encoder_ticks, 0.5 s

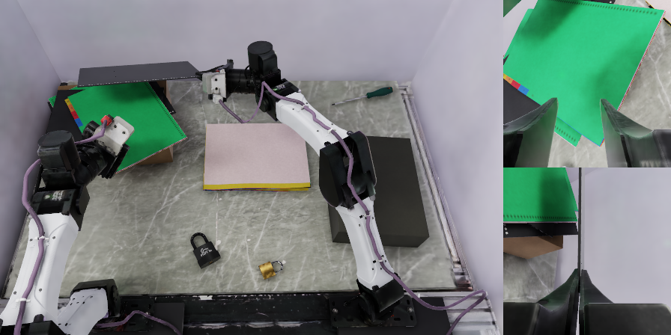R joints 28 136 121 2 -49 -68, 533 105 249, 20 97 -14, 53 1 85, 2. L joints 6 54 43 -12 21 37, 331 295 236, 89 -27 -36, -42 -79 -44, 43. Camera -186 5 971, 52 -3 -85, -2 -100 2
2371,3600,3425,2076,1491,1273,2,2113,2663,2538,1908,2282,2471,43

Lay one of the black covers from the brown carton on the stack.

2313,3552,3575,1758,1432,1504,0,2025,2576,2306,2284,2352,2614,49
